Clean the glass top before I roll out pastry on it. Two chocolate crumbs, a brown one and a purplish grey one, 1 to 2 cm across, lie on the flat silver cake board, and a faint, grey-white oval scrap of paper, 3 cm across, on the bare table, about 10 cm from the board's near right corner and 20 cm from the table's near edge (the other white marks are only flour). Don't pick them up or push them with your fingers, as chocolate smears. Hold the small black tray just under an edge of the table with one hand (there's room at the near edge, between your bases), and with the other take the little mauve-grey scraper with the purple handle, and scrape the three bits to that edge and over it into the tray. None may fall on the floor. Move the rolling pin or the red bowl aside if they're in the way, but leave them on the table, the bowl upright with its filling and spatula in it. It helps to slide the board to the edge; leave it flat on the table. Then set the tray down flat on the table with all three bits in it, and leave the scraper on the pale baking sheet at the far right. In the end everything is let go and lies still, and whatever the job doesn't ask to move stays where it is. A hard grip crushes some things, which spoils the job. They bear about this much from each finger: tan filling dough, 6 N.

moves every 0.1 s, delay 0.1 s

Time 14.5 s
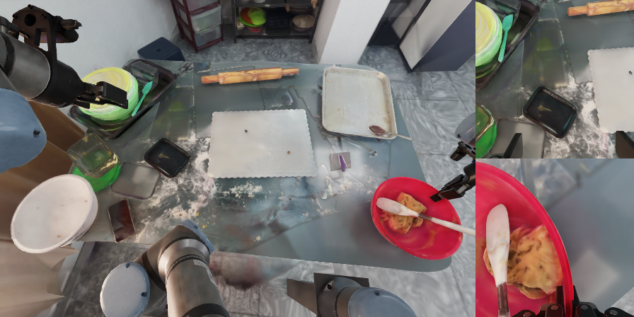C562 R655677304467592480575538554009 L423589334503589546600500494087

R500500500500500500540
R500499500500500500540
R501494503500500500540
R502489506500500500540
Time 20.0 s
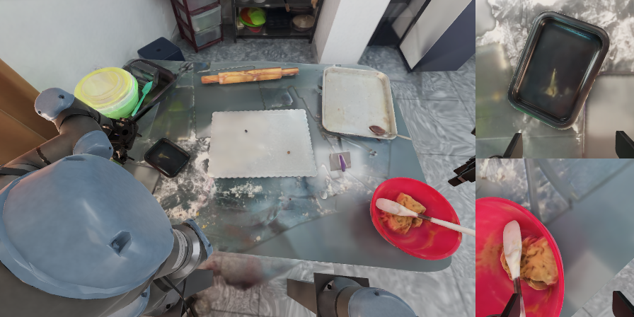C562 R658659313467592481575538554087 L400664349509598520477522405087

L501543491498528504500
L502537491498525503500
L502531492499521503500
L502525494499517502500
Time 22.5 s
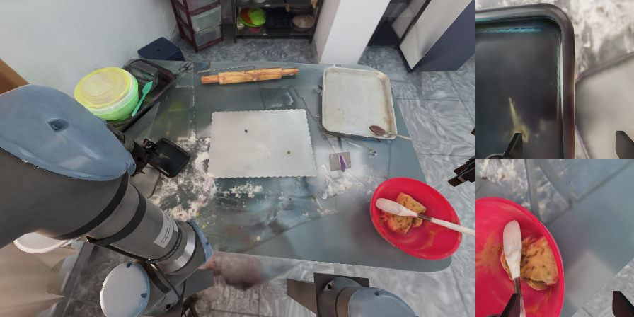C562 R658659313467592481575538554087 L402691348510599514443517420087

L500499500501500500460
L500499500501500500460
hold
L500499500500500500460
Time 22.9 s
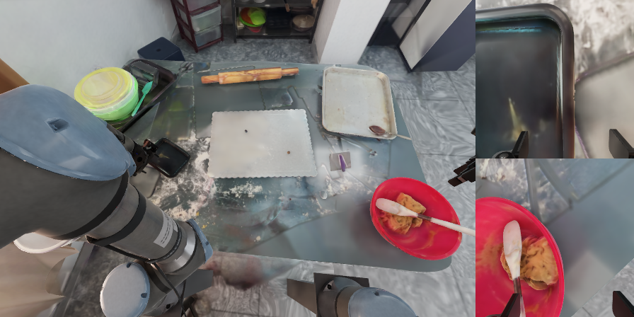C562 R658659313467592481575538554087 L402691348510598514443518420071

L500499500500500500460
L500499500500500500460
L500500500500500500460
L500500500500500500460
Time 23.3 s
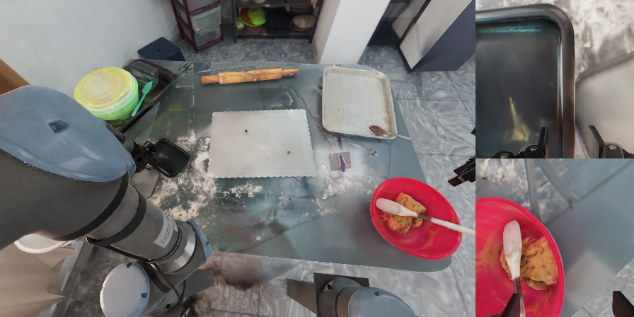C562 R658659313467592481575538554087 L402691348510598515443518420036

L500500500500500500470
L500500500500500500484
L500500500500500500488
L500494500500500500488
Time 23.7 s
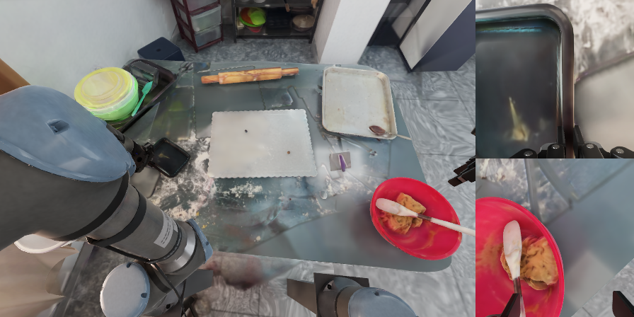C562 R658659313467592481575538554087 L402691348510598515443518420012

L500488500500500500488
L500482500
L499478501
L499476501
L499475501
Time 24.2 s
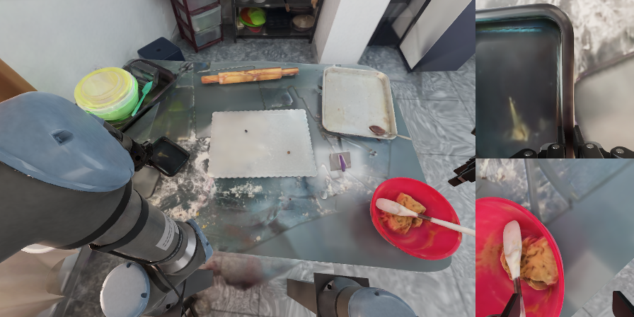C562 R658659313467592481575538554087 L402688348510598514443518420012

L499478501
L499483501
L499489501
L500494500
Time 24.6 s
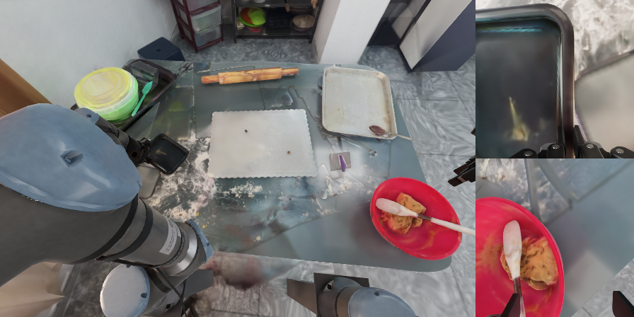C562 R658659313467592481575538554087 L402682348510598514443518420012

L500497500
hold
hold
hold
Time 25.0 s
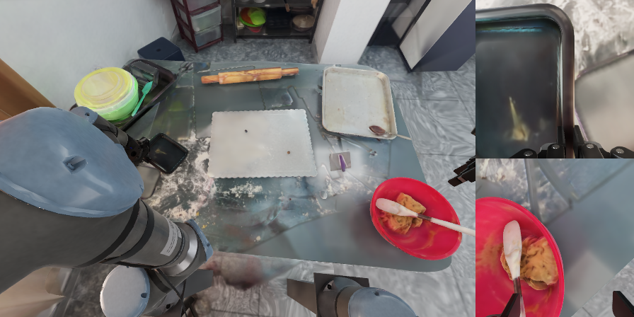C562 R658659313467592481575538554087 L402681348510598515443518420012

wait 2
L501500501
L506500501
L513500502499500500490
L523501503498499500490
L533501503497498500490
L543501502497497500490
L554501501496497500490
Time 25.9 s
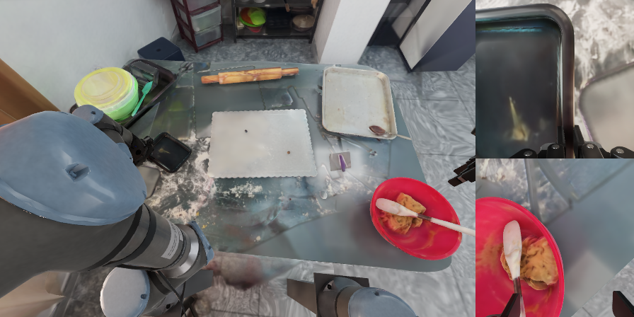C562 R658659313467592481575538554087 L407681348510599514444517419012

L563501498496496500490
L572502495496495500490
L580502491495495500490
L586503486495494500490
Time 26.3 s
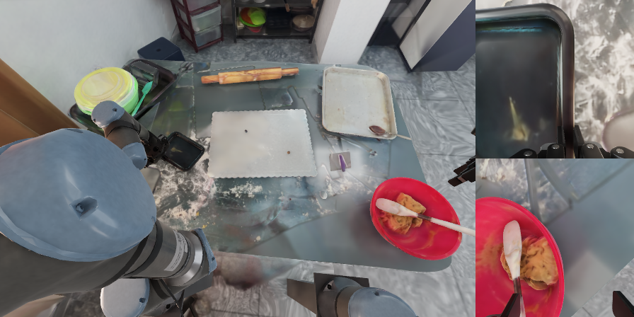C562 R658659313467592481575538554087 L421681349510599511446515417012

L592503481495494501490
L596503474495493501490
L600503467495493502490
L601502460495493503490
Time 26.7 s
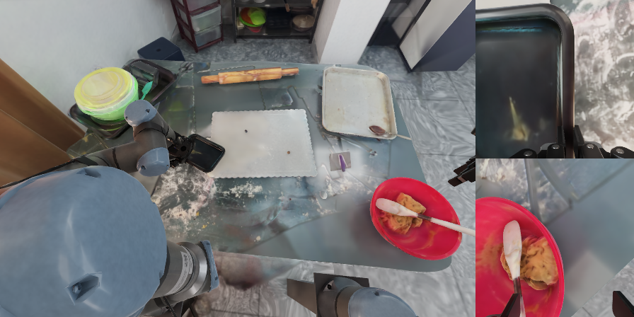C562 R658659313467592481575538554087 L443682346509599508451511414012

L601502452496492503490
L600502444496492503490
L598503436497492504490
L594503429498491504490
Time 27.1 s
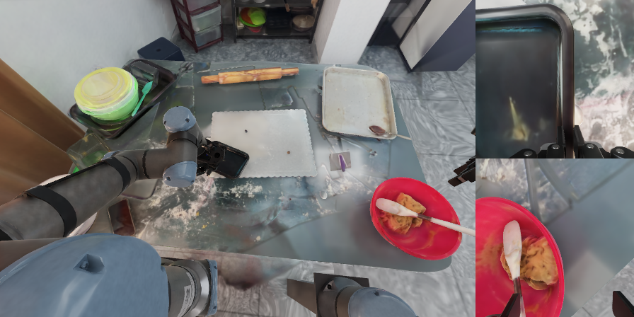C562 R658659313467592481575538554087 L467682336507600505456507410012

L590503422499491504490
L584503416499491504490
L577502410500491504490
L570502406501491504490
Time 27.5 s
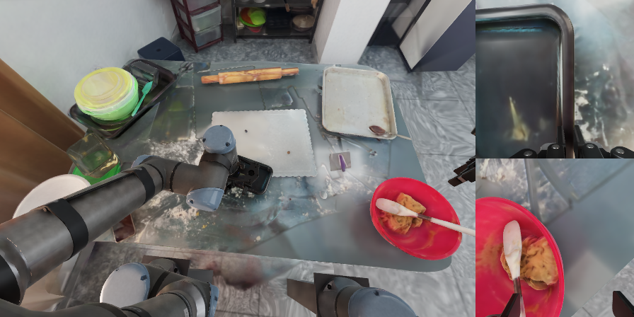C562 R658659313467592481575538554087 L490683319503600503463504407012

L562502402502491504490
L553502399503491503490
L545502398503491503490
L536502398504491502490
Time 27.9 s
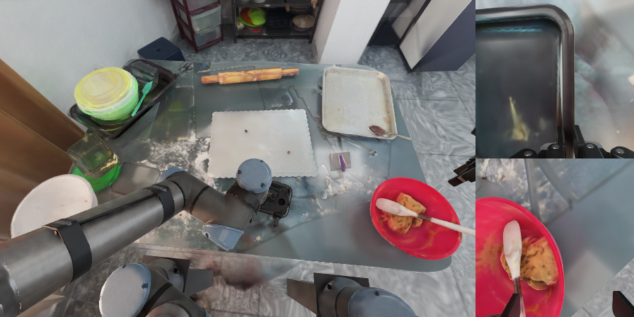C562 R658659313467592481575538554087 L506683296500600505470505405012

L529502399504492501490
L521502401505492501490
L513502404505492500490
L507501408505492500490
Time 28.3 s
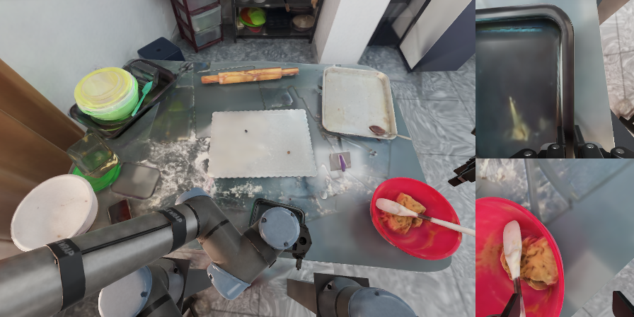C562 R658659313467592481575538554087 L515683272498600508476508403012

L501501413505493499490
L496501418505493498490
L492501424504494498490
L489501430504494498490
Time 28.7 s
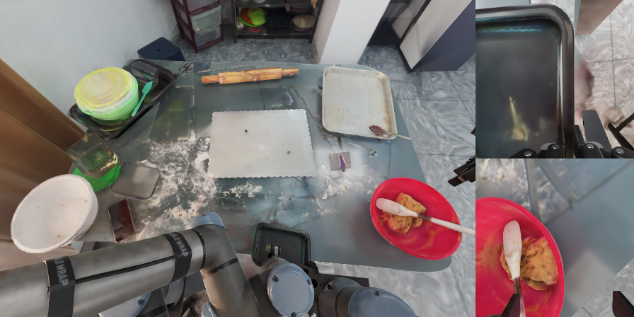C562 R658659313467592481575538554087 L517683251498599512482512402012

L487501437504495498490
L486501444503495498490
L485501451503496498490
L486501459502496498490
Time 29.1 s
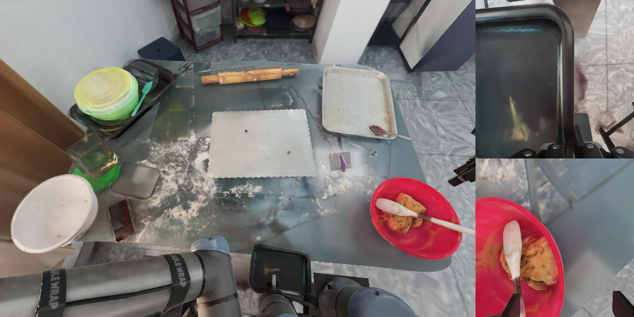C562 R658659313467592481575538554087 L515683235500599515487515402012

L487501466502497498490
L489501474502497498490
L491501482
L494501488
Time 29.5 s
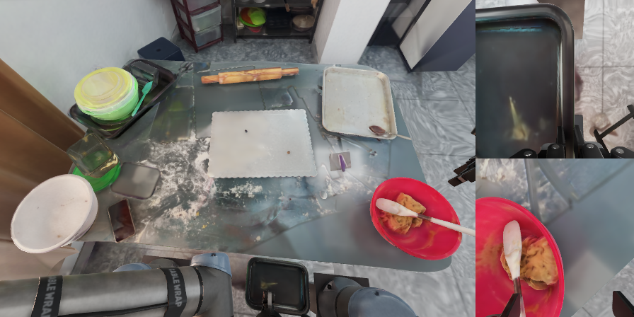C562 R658659313467592481575538554087 L512683226501599517490517402012

L496501494
L498501497
L498501499
hold
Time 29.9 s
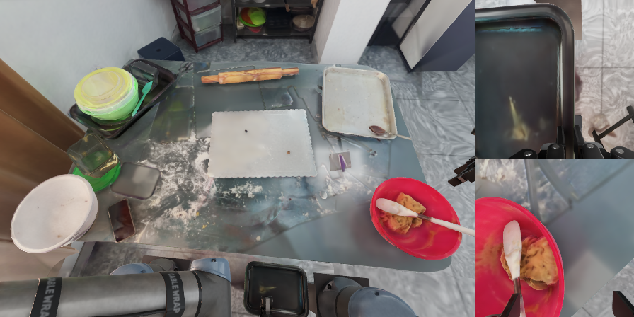C562 R658659313467592481575538554087 L511683224502598518491518402012

hold
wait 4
L502506500
L504521500
L506541500
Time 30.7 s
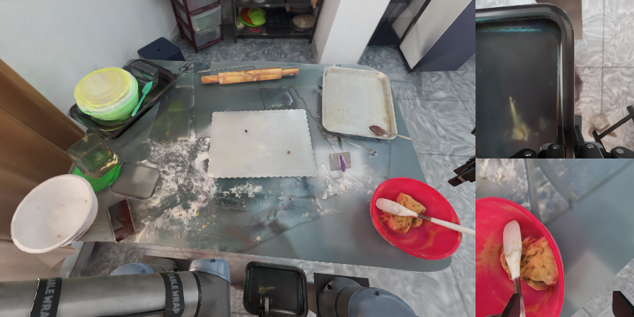C562 R658659313467592481575538554087 L511684224502598518491518402012

L505560500
L501571500
L497571500
L494559499
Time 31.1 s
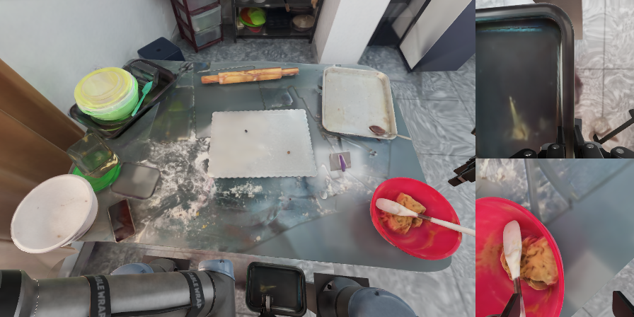C562 R658659313467592481575538554087 L512696224502598518491518402012

L494541499
L495525500
L497513500
L499507500
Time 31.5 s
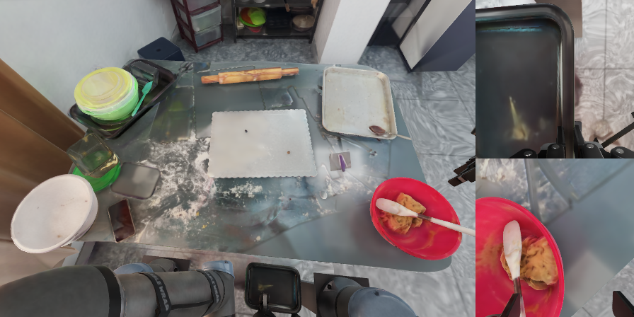C562 R658659313467592481575538554087 L511707224502598518491518402012

L499503500
hold
hold
hold
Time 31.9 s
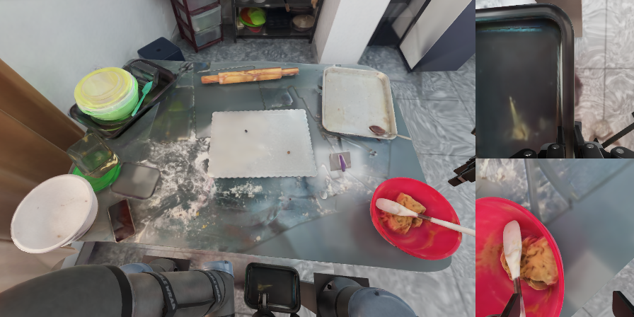C562 R658659313467592481575538554087 L511708224502598518491518402012

L502500509
L504500527
L504500536
L503500532
L502500523
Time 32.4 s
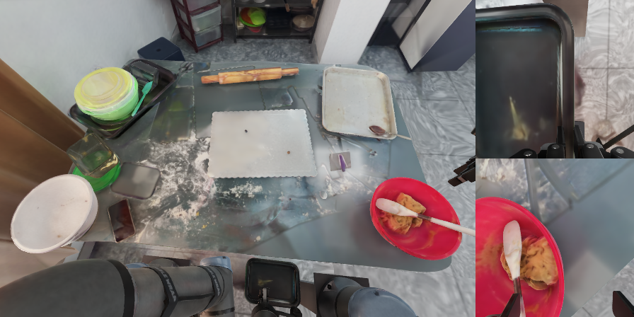C562 R658659313467592481575538554087 L511709229501598518491518402012

L501500513
L501500506
L500499502
hold
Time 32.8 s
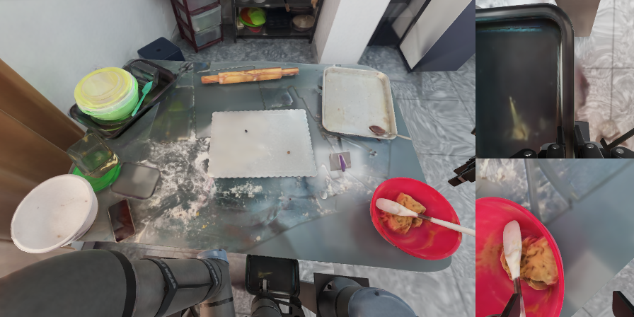C562 R658659313467592481575538554087 L512709234501598518491518402012

L500499498
L500499497
L500500497
L500500498
hold
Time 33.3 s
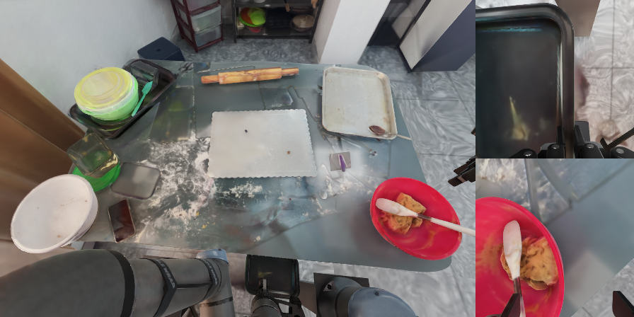C562 R658659313467592481575538554087 L512709233501598518491518402012

hold
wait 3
R498501502499500499500
R495503506499501498500
R490507512499503495500
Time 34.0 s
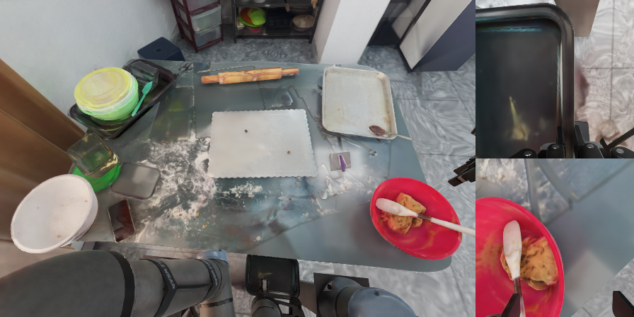C562 R658659313467592481575538554087 L512708233502598518491518402012

R484512519499506493500
R477516527499508490500
R470519534500511487500
R463523540501514485500
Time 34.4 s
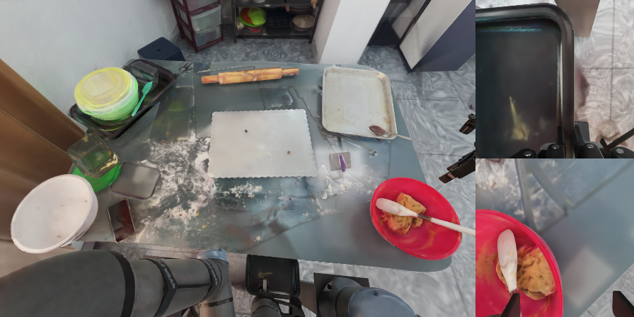C562 R654662317471594481579535550087 L512708233502598518491518402012

R456525544502516483500
R449526546504518482500
R443526547506520482500
R438525546508522483500
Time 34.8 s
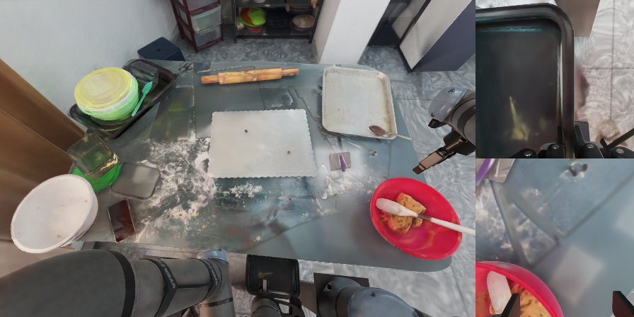C562 R644668327482597485589523540087 L512709233502598518491518402012

R433524544511523484500
R430522541512524486500
R429520537514524488500
R429517532515524491500
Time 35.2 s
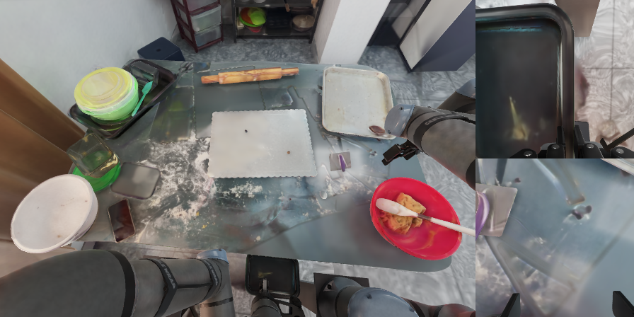C562 R629674338494600495597507523087 L512709233502598518491518402012

R430514527516523493500
R433511522516522496500
R438508517515521498500
R444506513514518499500
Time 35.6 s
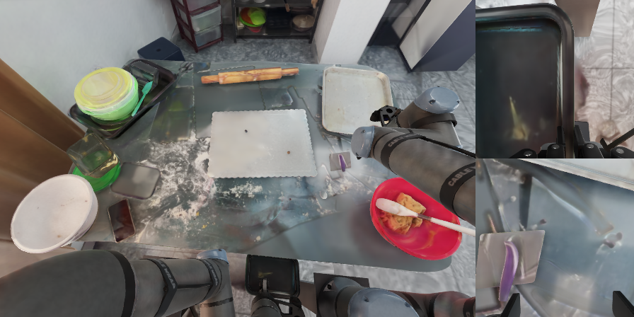C562 R612678345501600508600499504087 L512709233502598518491518402012

R452504509512516500500
R461503506510513501500
R472501504507509501500
R482500502505506501500
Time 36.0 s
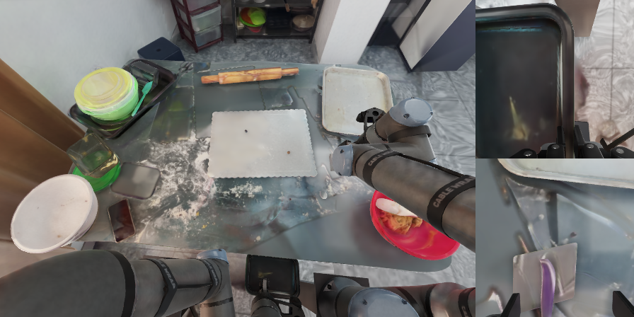C562 R600680347503598518600499490087 L512709233502598518491518402012

R490500501503503500500
R495500501
R497500500
R499499500
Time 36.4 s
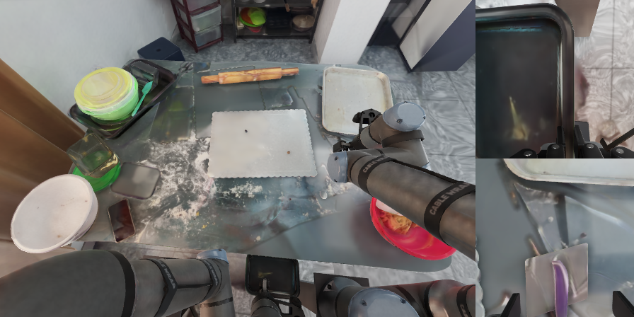C562 R597680348503598521599500487087 L512709233502598518491518402012

hold
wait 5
R500514501
R499538501
R499550501
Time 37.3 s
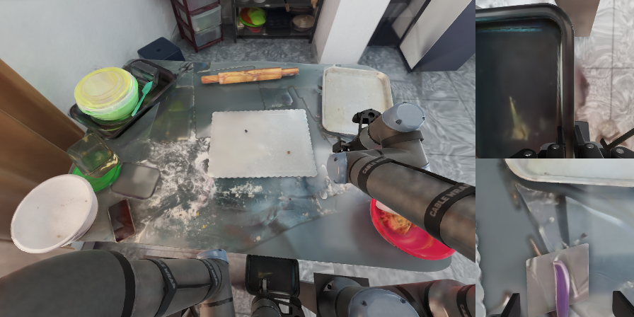C562 R597680348504598522599499487087 L512709233501598518491518402012

R499545500
R499532499
R499519499
R500510499
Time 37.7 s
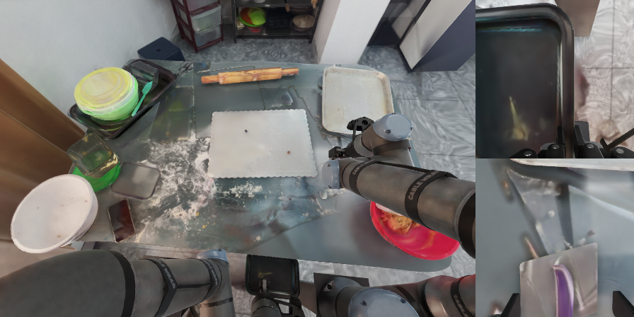C562 R597690348504598522599499487087 L512709233501598518491518402012

R500505500
R500503500
hold
hold
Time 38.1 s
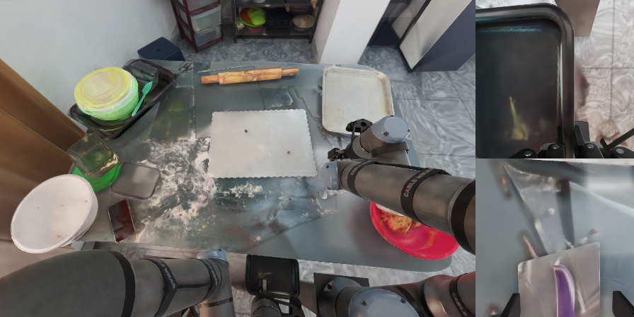C562 R596692348504598521599499487087 L512709233501598518491518402012

hold
hold
hold
R500499500500500500460
R500499500500500500460
